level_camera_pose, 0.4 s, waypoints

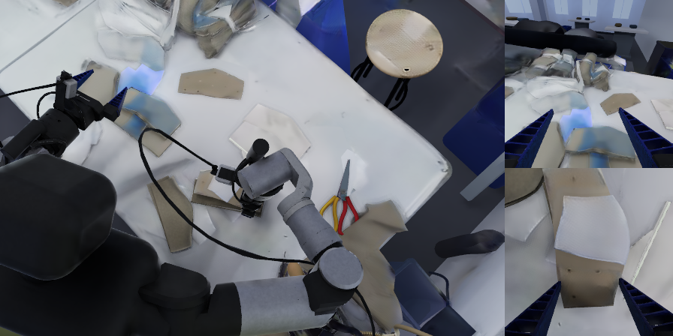R -5 1217 281, -22 97 8, 32 -1 95, 85. L -366 1067 536, 48 25 84, 87 -5 -49, 103. Camera 1274, 0 96 28, 100 0 0
R499804320478597508532499595085 L408767384548525584587495451103

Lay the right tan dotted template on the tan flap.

R495812319478597506530500596045
